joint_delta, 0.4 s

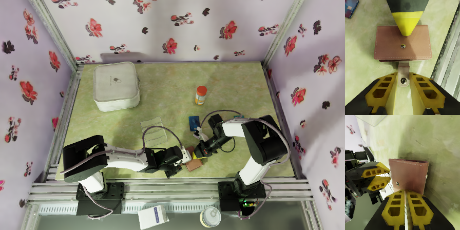R joints 20 96 36 -35 -50 -5, 147 -114 30, -33 70 -64, 24 -59 -77, 0. L joints -74 94 39 -3 -4 -5, 115 -30 23, 22 -48 -85, -91 -41 -1, 20. Camera -170 0 972, 50 -1 -87, -1 -100 0

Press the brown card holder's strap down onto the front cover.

R500505502501527497500 L495490450589494498498
